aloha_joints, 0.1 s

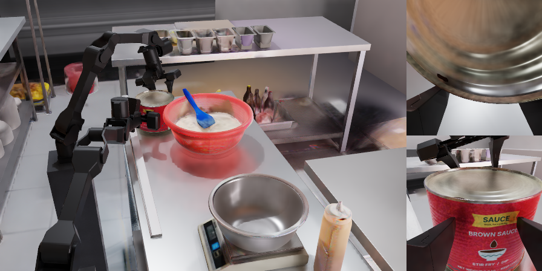R joints 70 161 130 23 15 1, 293 385 102, 57 81 -13, 82 -57 1, 57. L joints 36 127 115 -75 17 159, 388 521 104, 21 -21 -95, -80 52 -29, 60. Camera 142 -1009 802, 23 84 -50, 96 -26 0
[0.630, 2.219, 2.001, -1.305, 0.299, 2.779, 0.70, 1.228, 2.808, 2.271, 0.402, 0.266, 0.022, 0.66]

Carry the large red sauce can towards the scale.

[0.621, 2.211, 2.016, -1.341, 0.318, 2.770, 0.69, 1.223, 2.782, 2.268, 0.416, 0.262, 0.022, 0.64]
